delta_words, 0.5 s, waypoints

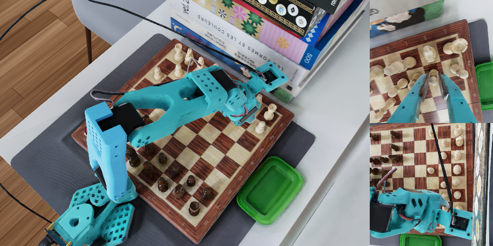R 103 495 264, 35 90 25, 58 0 -81, 10. Camera 548, -1 89 45, 100 1 0

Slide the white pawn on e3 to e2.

R down 1 tipaway 0 open 15
